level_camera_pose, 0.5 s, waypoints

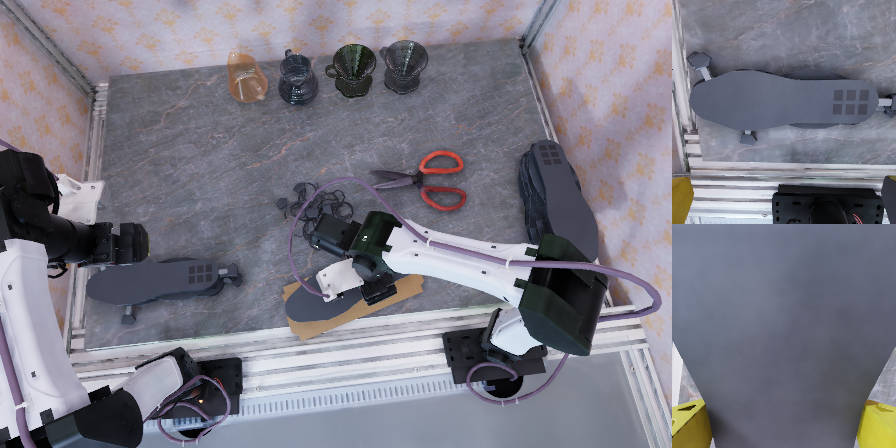R 52 801 169, 1 100 0, -41 0 91, 65. L -384 633 177, -6 99 16, 99 4 10, 92. Camera 878, -2 94 33, 100 2 0
R513700292501600500459500591065 L404658294494599516599504510092

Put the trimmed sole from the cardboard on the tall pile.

R530686318504600496514503599024 L404658294494599516599504510093
